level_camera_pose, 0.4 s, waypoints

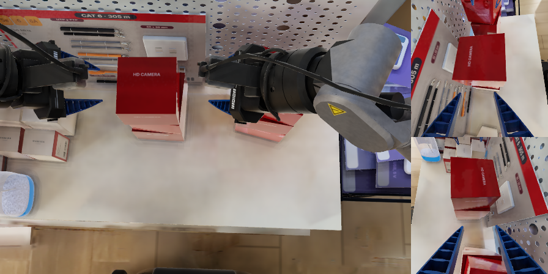R 20 707 231, -60 77 21, 10 -20 98, 51. L -196 711 232, 66 72 19, 9 18 -98, 51. Camera 994, 0 98 19, 100 0 0
R505677308440577521510480598051 L451678308566572519509518402051

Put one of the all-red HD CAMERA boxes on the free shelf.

R500677309441579519506481598050 L452678309566574517505518402050
